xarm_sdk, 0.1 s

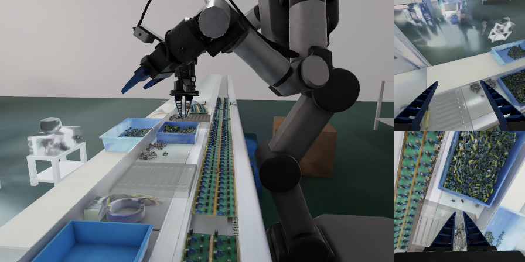R 383 -161 67, 0 12 -99, 91 40 5, 17. L 439 315 228, 78 -22 -59, -27 -96 0, 101. Camera 203 1094 311, 9 -97 -24, -100 -10 0
right.set_servo_cartesian([382.8, -161.2, 66.6, 177.0, -6.3, 114.0])
right.set_gripper_position(141)
left.set_servo_cartesian([438.7, 315.2, 228.0, 179.9, -54.0, -15.6])
left.set_gripper_position(850)

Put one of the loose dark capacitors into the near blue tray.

right.set_servo_cartesian([386.1, -154.2, 65.7, 177.2, -6.1, 114.4])
right.set_gripper_position(148)
